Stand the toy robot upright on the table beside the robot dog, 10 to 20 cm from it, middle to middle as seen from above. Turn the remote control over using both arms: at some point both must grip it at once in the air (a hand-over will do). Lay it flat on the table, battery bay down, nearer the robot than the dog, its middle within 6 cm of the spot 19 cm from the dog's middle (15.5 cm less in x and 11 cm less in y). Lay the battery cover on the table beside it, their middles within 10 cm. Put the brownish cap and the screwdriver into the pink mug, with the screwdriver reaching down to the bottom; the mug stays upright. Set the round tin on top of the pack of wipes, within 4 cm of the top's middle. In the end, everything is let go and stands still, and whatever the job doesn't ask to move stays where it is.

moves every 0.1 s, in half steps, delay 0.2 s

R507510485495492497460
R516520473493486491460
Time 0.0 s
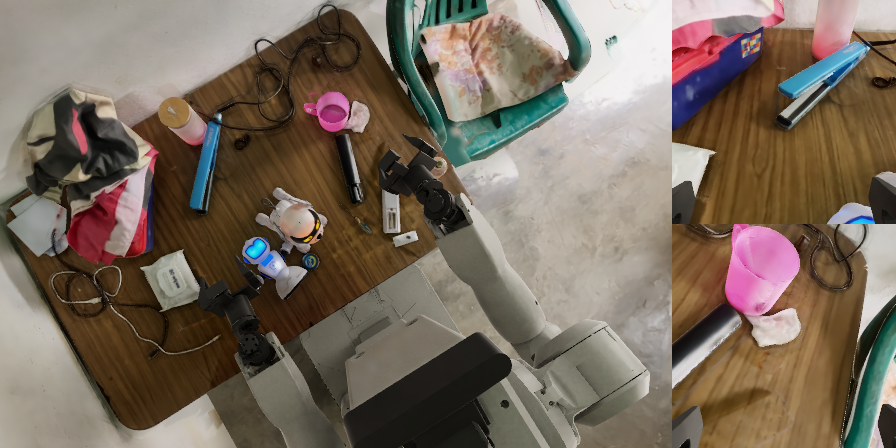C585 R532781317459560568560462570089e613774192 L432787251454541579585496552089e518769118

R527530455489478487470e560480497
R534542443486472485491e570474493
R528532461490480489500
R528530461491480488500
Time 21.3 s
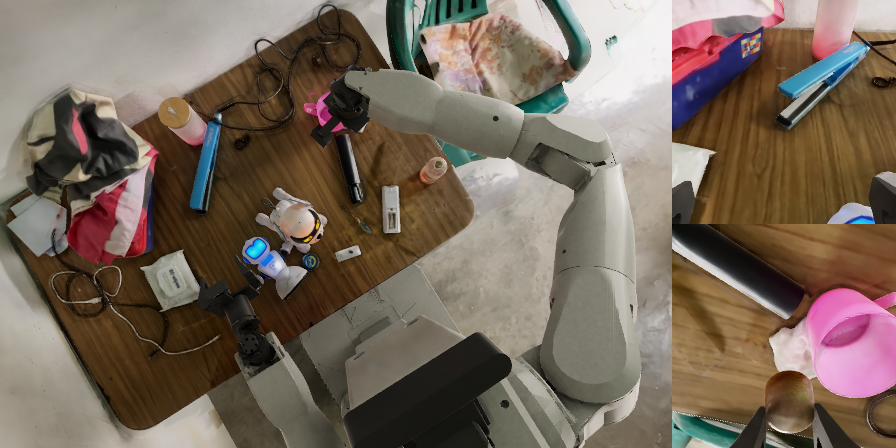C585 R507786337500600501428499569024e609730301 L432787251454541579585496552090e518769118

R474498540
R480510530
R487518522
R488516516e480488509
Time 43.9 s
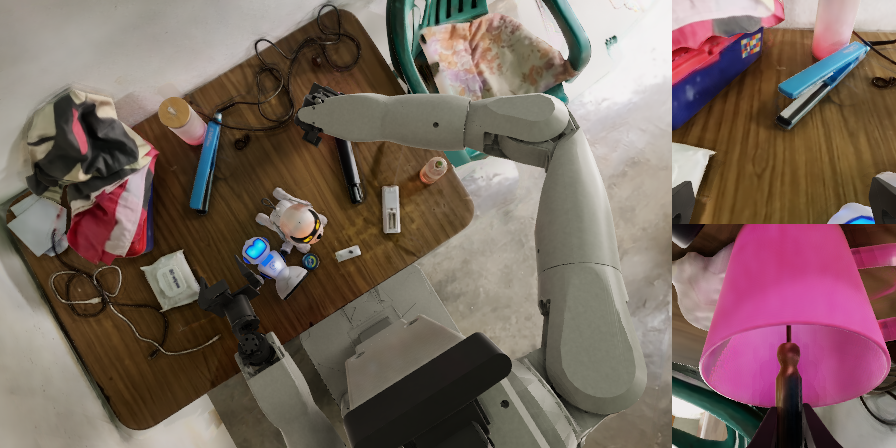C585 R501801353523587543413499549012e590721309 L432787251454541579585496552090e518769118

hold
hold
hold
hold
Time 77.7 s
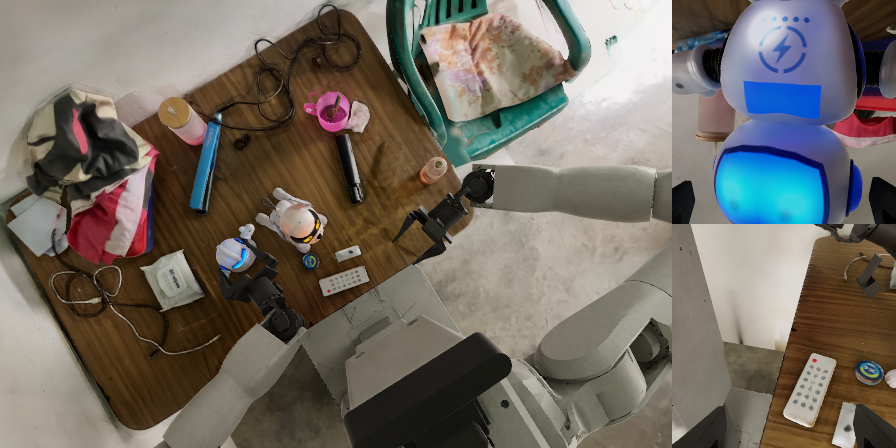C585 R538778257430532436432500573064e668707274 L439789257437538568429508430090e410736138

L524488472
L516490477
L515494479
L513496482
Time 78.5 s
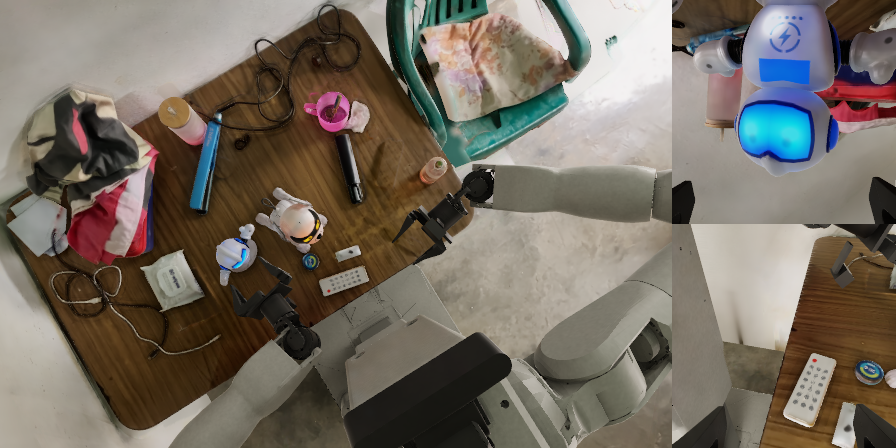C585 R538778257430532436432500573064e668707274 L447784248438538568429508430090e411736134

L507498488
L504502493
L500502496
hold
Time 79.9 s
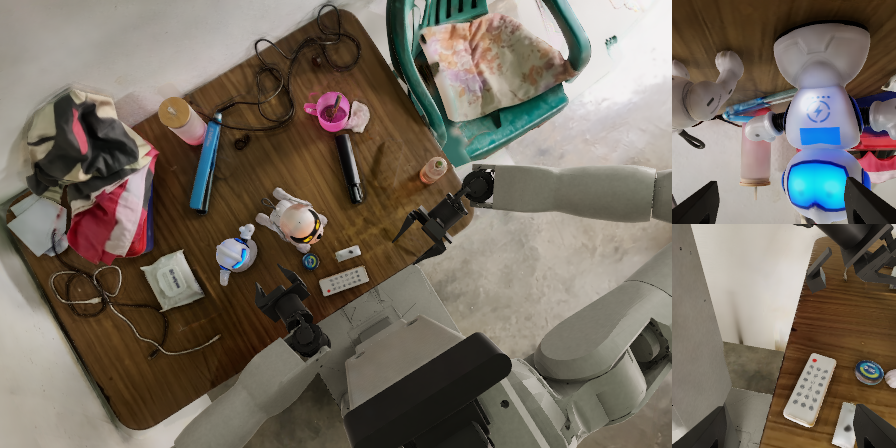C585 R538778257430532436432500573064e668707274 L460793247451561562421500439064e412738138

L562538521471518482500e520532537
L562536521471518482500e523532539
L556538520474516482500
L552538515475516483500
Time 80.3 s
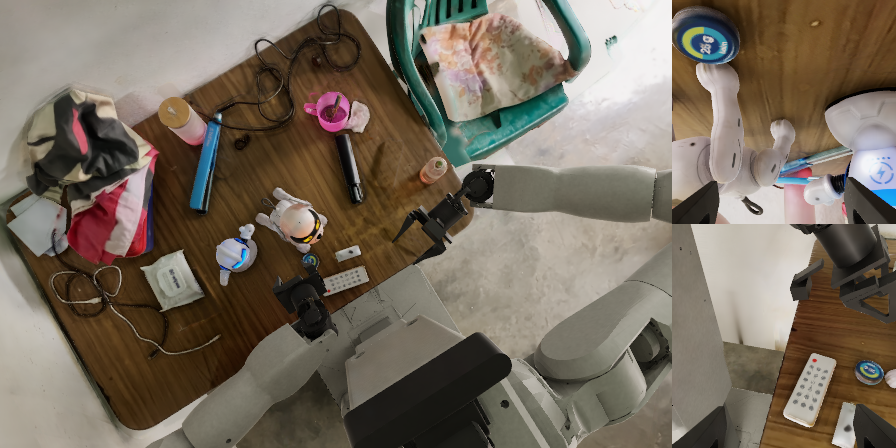C585 R538778257430532436432500573064e668707274 L472801249465577553414497448064e414743144

L536528514481512489500
L519522516488508493500
L511522513490506494500
L505522510490506494500
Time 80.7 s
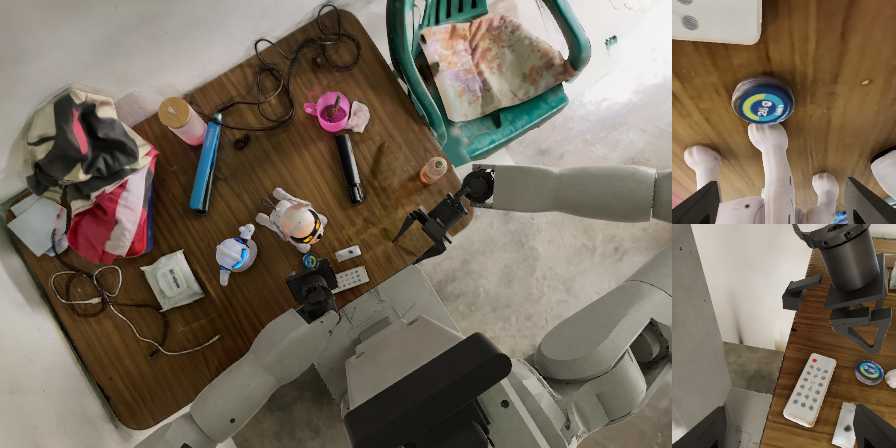C585 R538778257430532436432500573064e668707274 L482809251480589540409498458064e417747151

L504516509493504496500
L503512511496504495500
L505512510496504495500
L504512509493504496500
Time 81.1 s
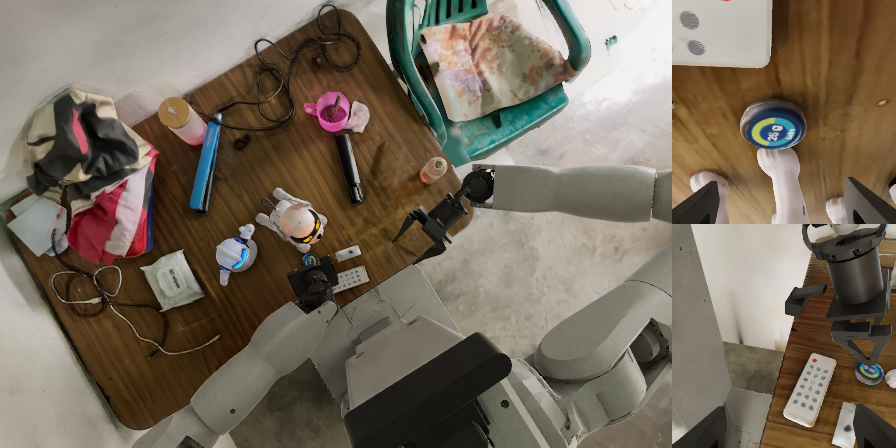C585 R538778257430532436432500573064e668707274 L483813252484592535408499462064e418748154

L504512509495502497500
L504506509
L502502508
L501500505
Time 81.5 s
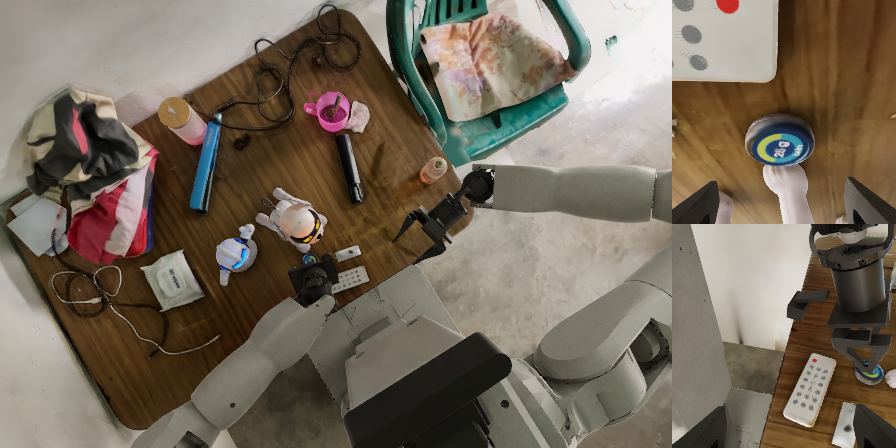C585 R538778257430532436432500573064e668707274 L483816253487594532407499464064e418748155

L501498505
L501498505
L502498504
L501498503
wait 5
L499508502498502499500
L497516505
L493526508
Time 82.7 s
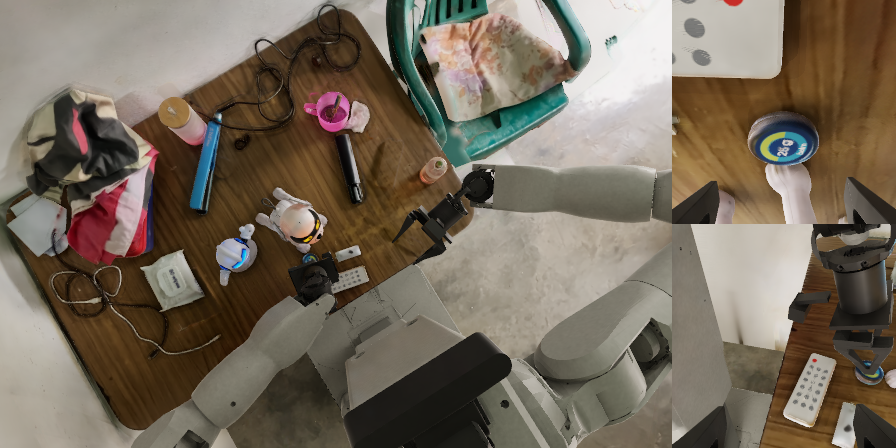C585 R538778257430532436432500573064e668707274 L484817253487594532407500464064e419749156

L496526507
L499524506
L501516503
L502514501
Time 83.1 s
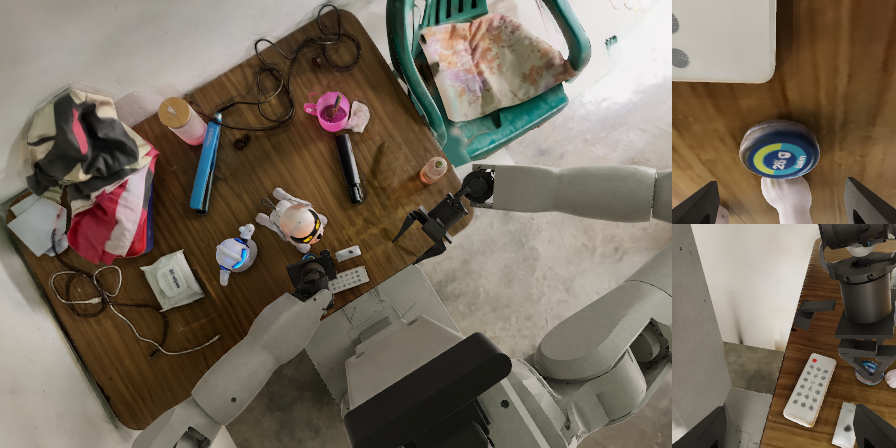C585 R538778257430532436432500573064e668707274 L482820255488594531407500464064e419749157

L502514501
L500518500
L500518500
L501518498
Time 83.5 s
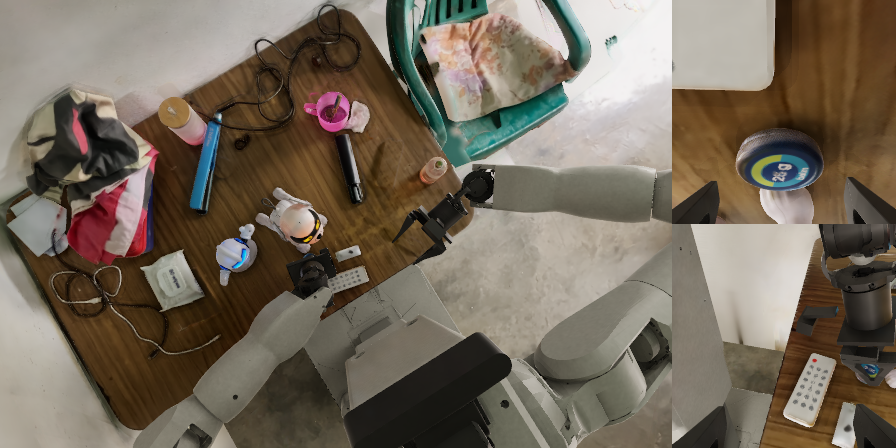C585 R538778257430532436432500573064e668707274 L482823256488594531407500464064e420750157

L504512498
L504506498
L504502498
L502502497
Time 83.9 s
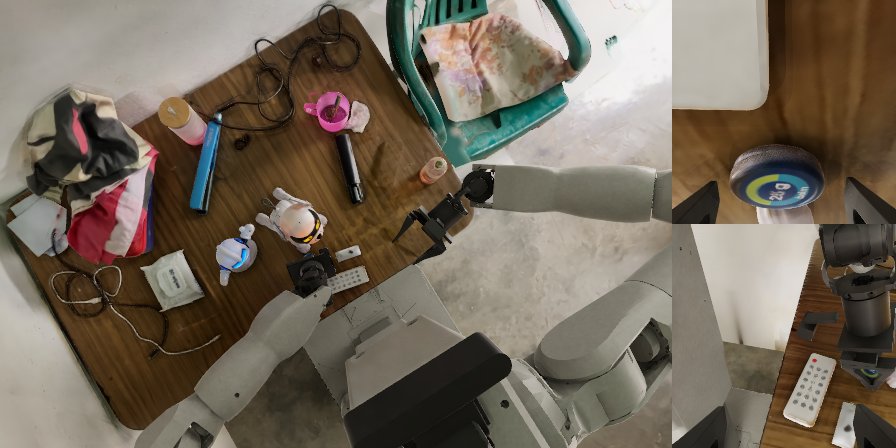C585 R538778257430532436432500573064e668707274 L482825256488594531407500464064e420750157

L501502498
L501502498
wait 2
L501502498500500500460
L500502500500500500460
L500500500500500500460
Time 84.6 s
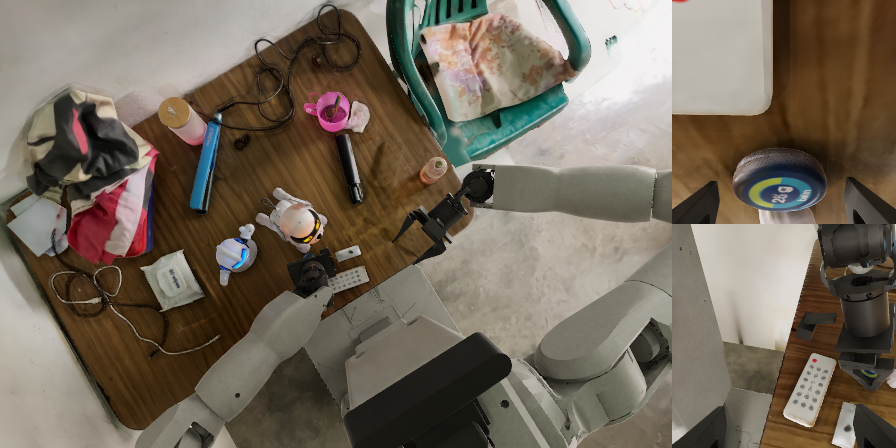C585 R538778257430532436432500573064e668707274 L482825256488594531406500465058e420750157

L500500500500500500460
L500500500500500500460
L500500500500500500460
hold
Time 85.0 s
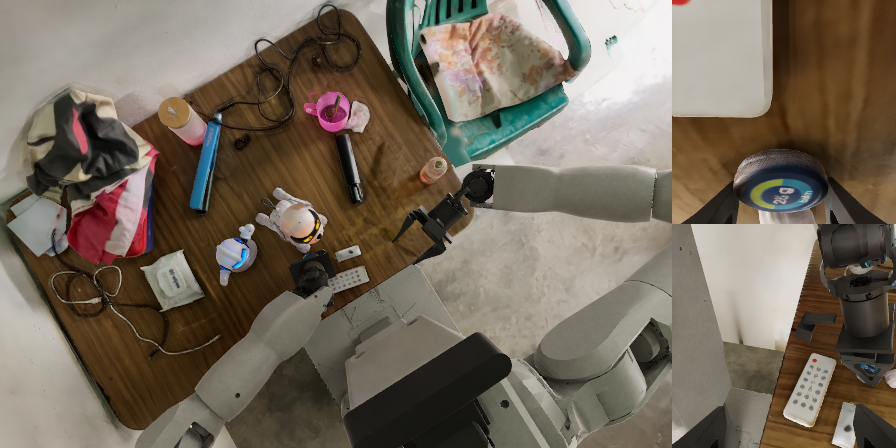C585 R538778257430532436432500573064e668707274 L482825256488594531406500465044e420750157

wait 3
L497478489
L495454478
L476426458
L457412444
L439428447
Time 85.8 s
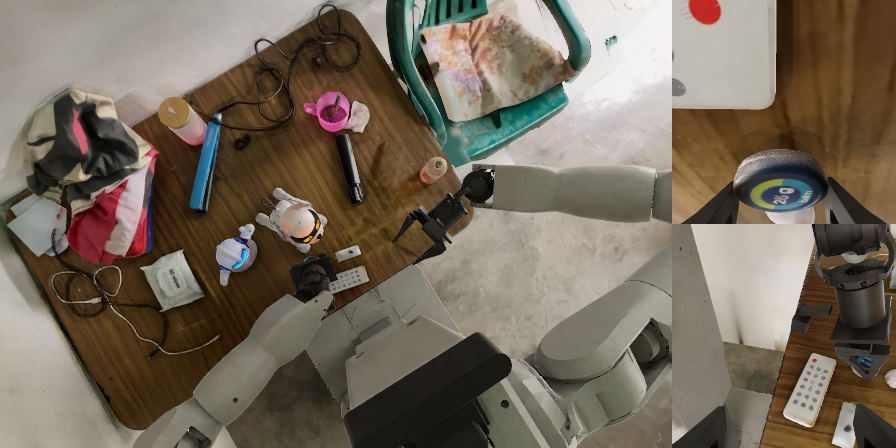C585 R538778257430532436432500573064e668707274 L483821253489594531406501465044e418748155

L433452453
L434464458
L455476473
L455476473
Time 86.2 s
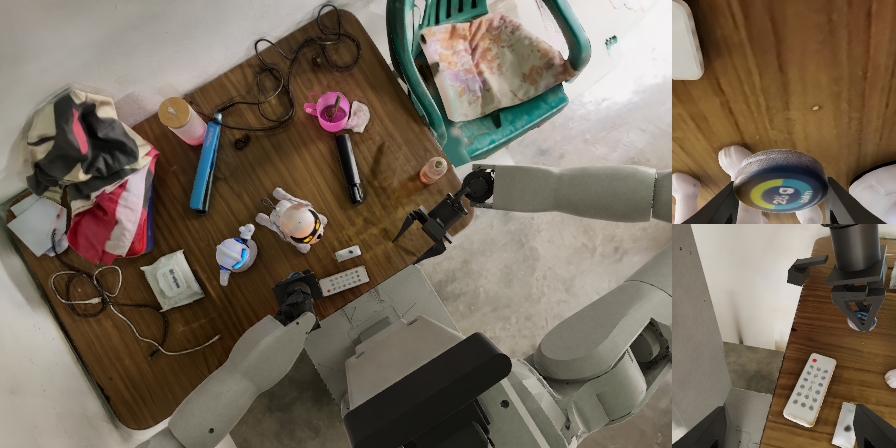C585 R538778257430532436432500573064e668707274 L473809243488594531407500464044e410738145

L449476469
L433470460
L443478470
L444480476
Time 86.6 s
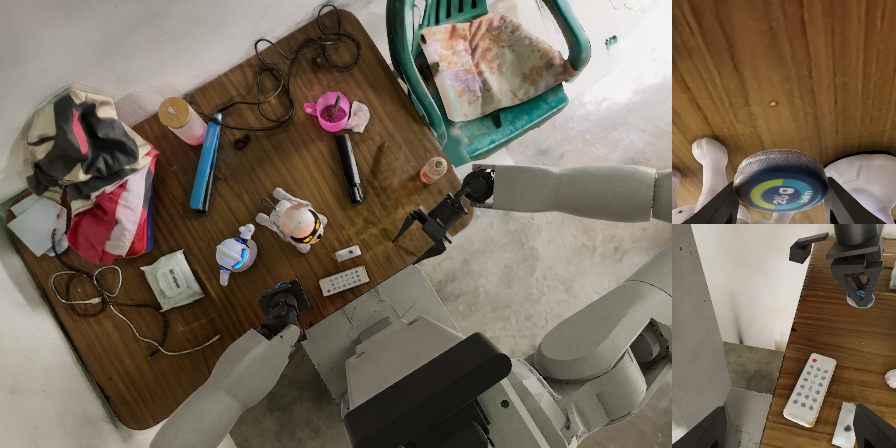C585 R538778257430532436432500573064e668707274 L465804237489594531406501465044e406729137

L447478475
L432474469e486436445
L440482476
L444490480
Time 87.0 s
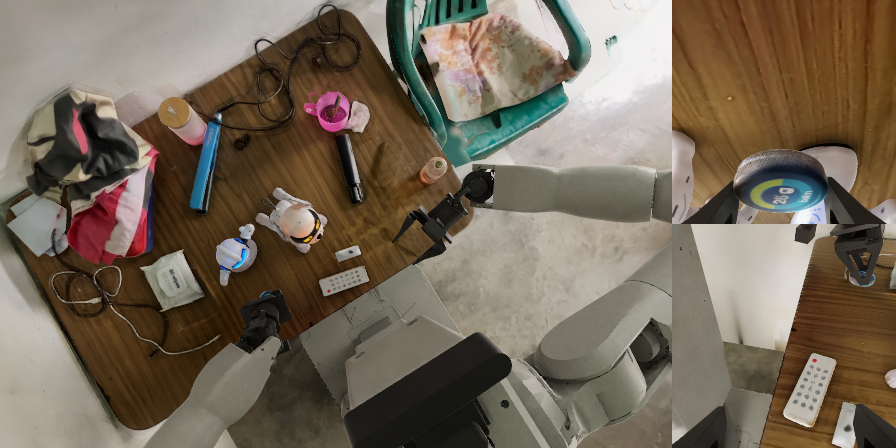C585 R538778257430532436432500573064e668707274 L456800232490594532406502465044e402719129

L445494479
L424488482
L434490486
L436492501
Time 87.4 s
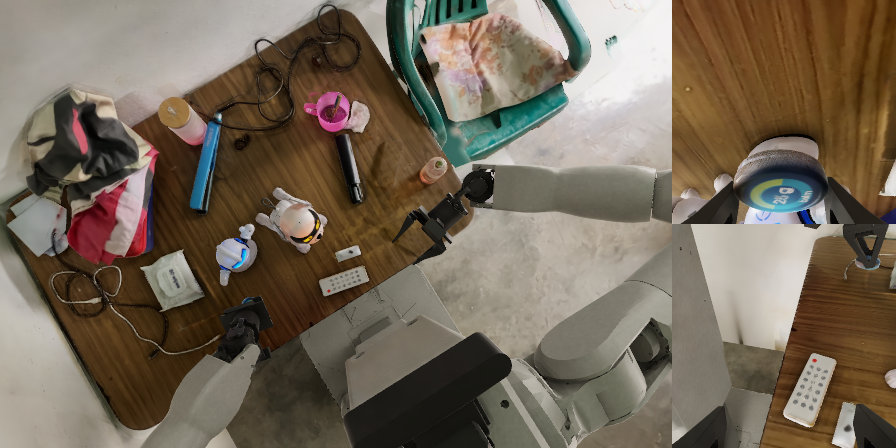C585 R538778257430532436432500573064e668707274 L445798229490594532406502465044e401710122

L438498507
L423498508
L432496504
L439500512
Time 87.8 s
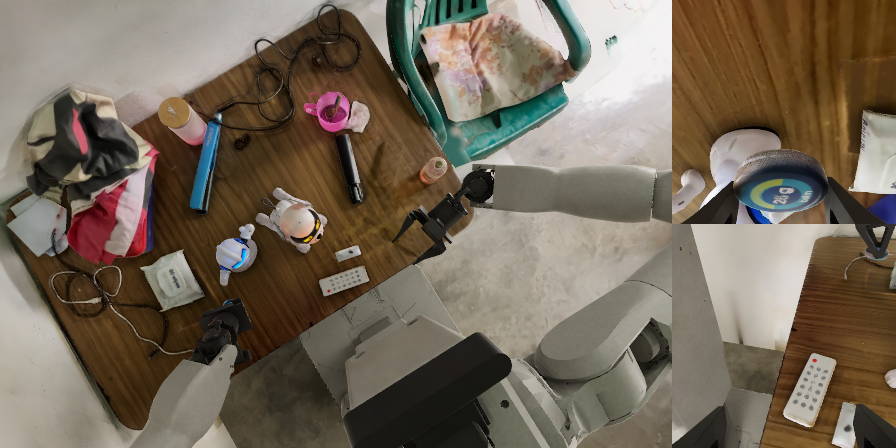C585 R538778257430532436432500573064e668707274 L434798228490595531406502465044e400704119

L441506521
L430510528
L444504520
L451504524
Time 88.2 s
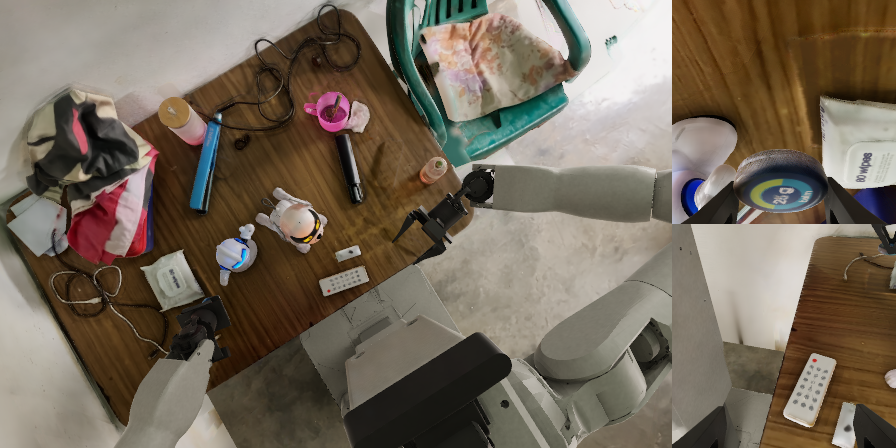C585 R538778257430532436432500573064e668707274 L421800230489595531407501464044e399702119

L449510530
L431512538
L447504526
L452508525
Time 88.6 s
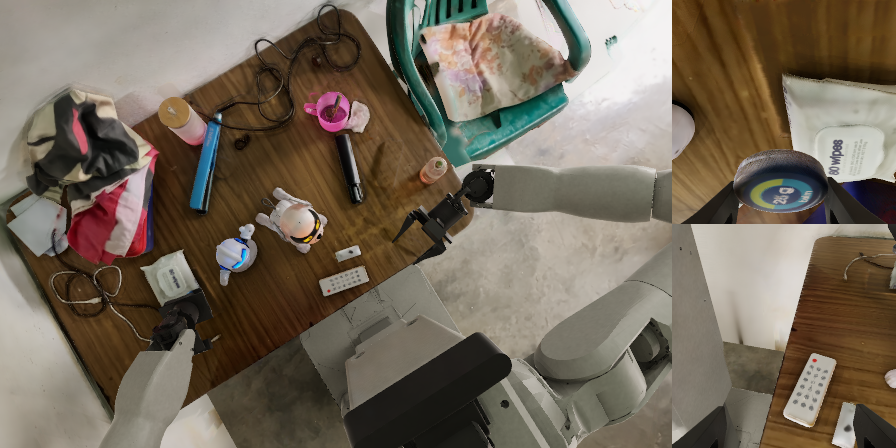C585 R538778257430532436432500573064e668707274 L411802234489595531407501464044e399703121

L450514528
L440518534
L451508527e502522515
L473516519e504524512
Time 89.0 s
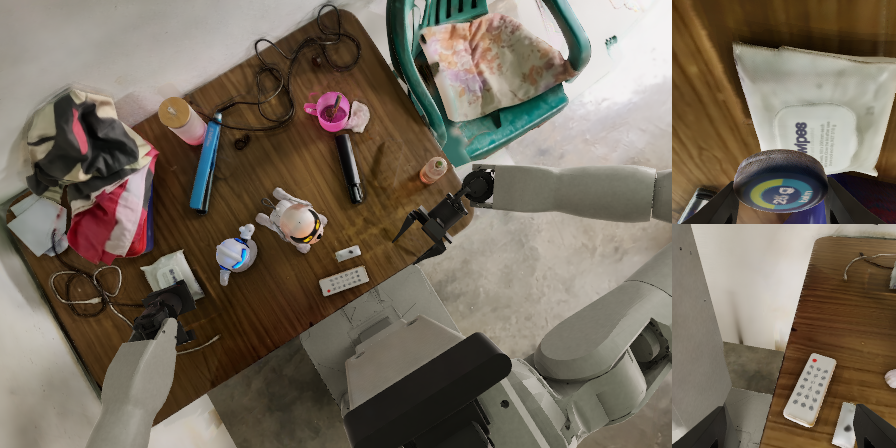C585 R538778257430532436432500573064e668707274 L402805238489595531407501464044e398705124

L489532507
L501544498
L497534501
L493518508
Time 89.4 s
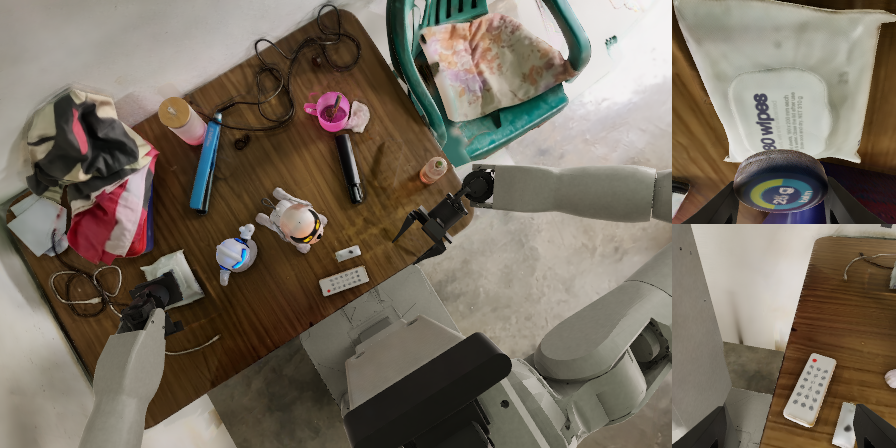C585 R538778257430532436432500573064e668707274 L394807243487594532407500464044e399709127

L490510508
L493510508
L494512506
L494512506
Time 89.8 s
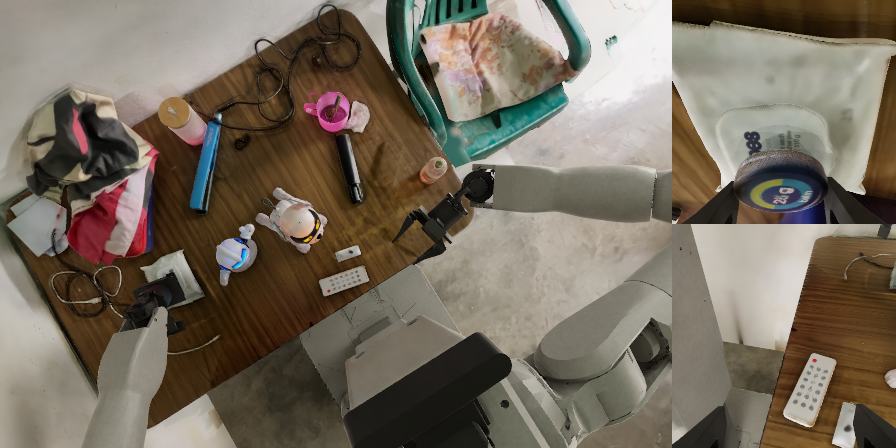C585 R538778257430532436432500573064e668707274 L393814243488595530407500464044e399712129

L494510506
L498506503
hold
hold
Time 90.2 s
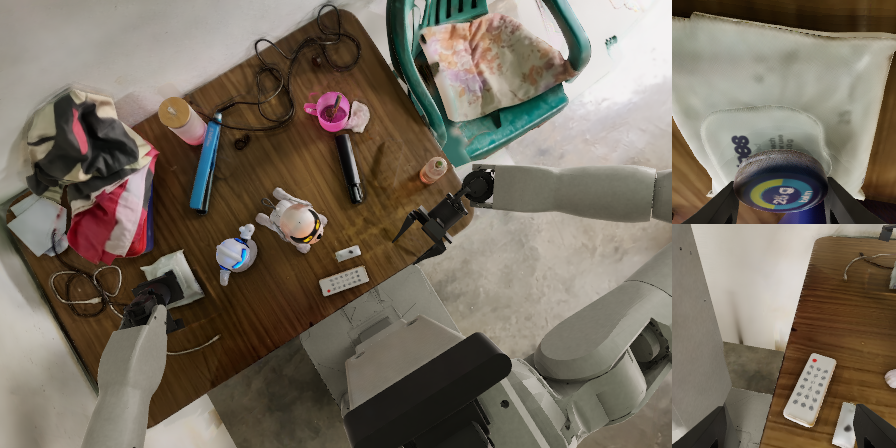C585 R538778257430532436432500573064e668707274 L392816244488594531407500464044e400714130

hold
L500500500500500500533
L499500502500500500533
L499500502500500500530
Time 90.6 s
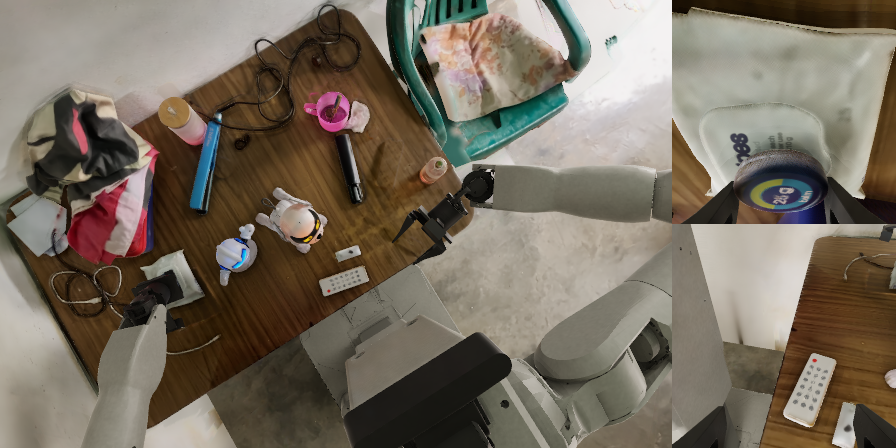C585 R538778257430532436432500573064e668707274 L392816244488594531407500464044e400714130

L500500500500500500510
hold
hold
hold
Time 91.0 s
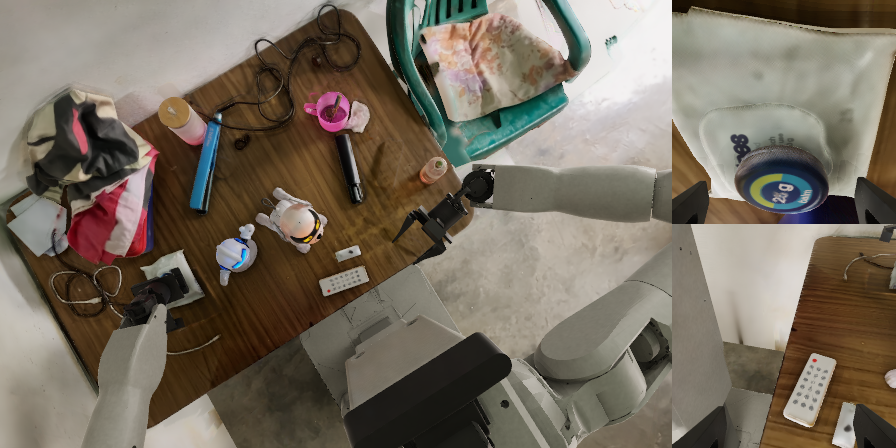C585 R538778257430532436432500573064e668707274 L392816244488594531407500464075e400714130

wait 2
L503482495
L506464490
L510440480
L509424473
L508414472
L508414472
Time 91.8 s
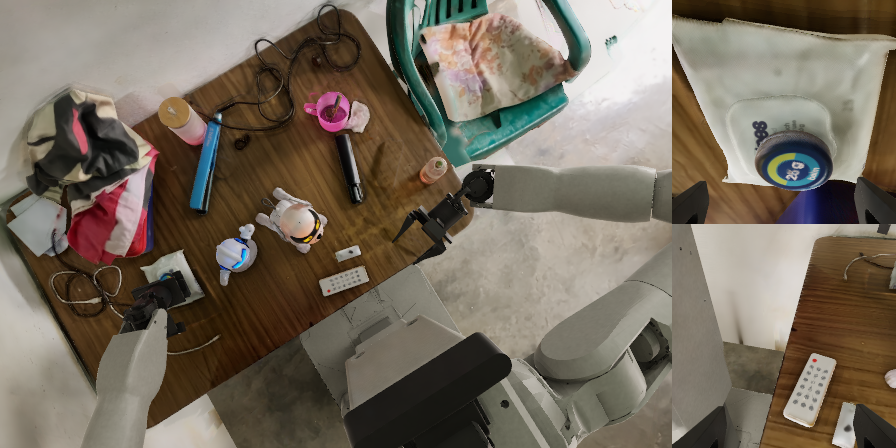C585 R538778257430532436432500573064e668707274 L395809242489594531407501464075e399709127

L501446482
L498478492
L497498498
hold
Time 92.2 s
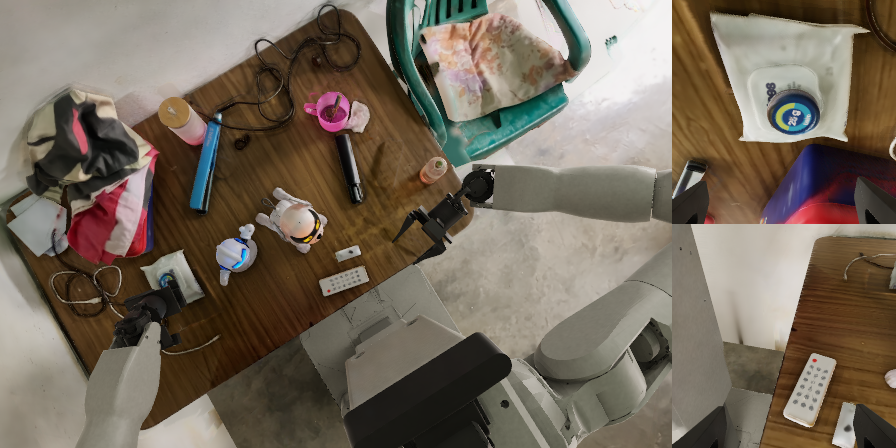C585 R538778257430532436432500573065e668707274 L396796238488594532407500464075e398700120

hold
hold
hold
hold
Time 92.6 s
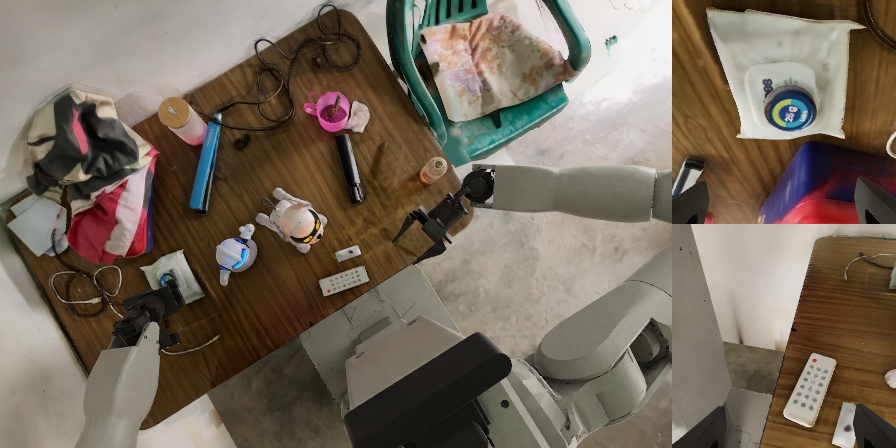C585 R538778257430532436432500573065e668707274 L396796238488594532407500464075e398700120

hold
hold
hold
hold
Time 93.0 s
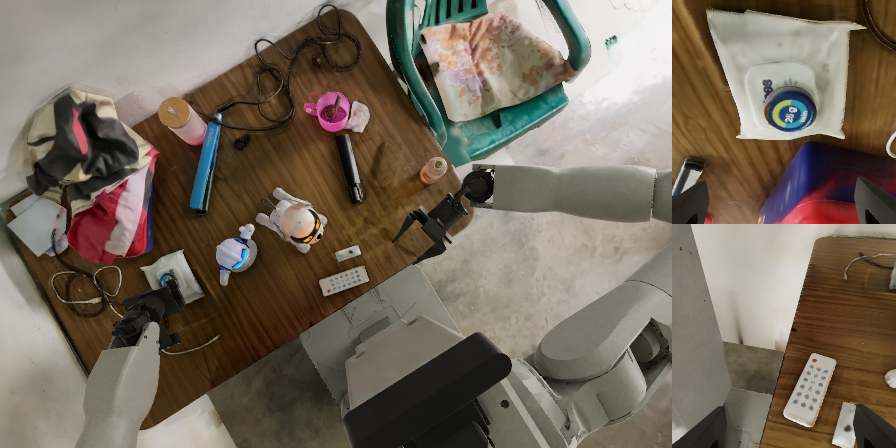C585 R538778257430532436432500573065e668707274 L396796238488594531407500464075e398700120

hold
hold
hold
hold
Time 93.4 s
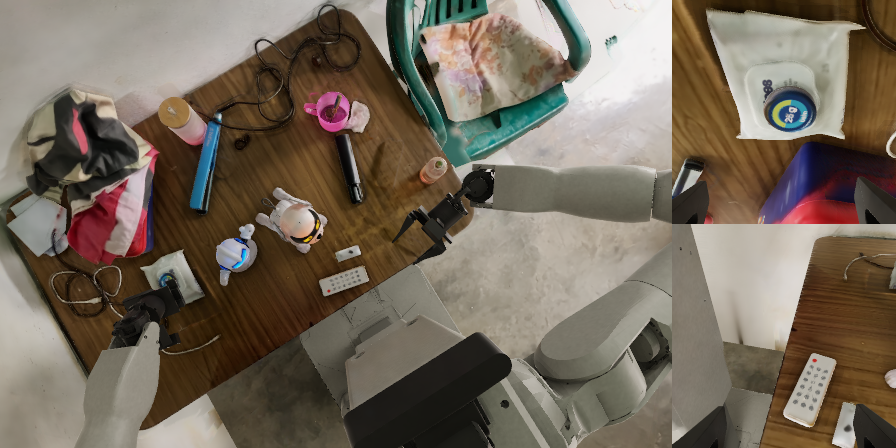C585 R538778257430532436432500573065e668707274 L396796238488594531407500464075e398700120

done
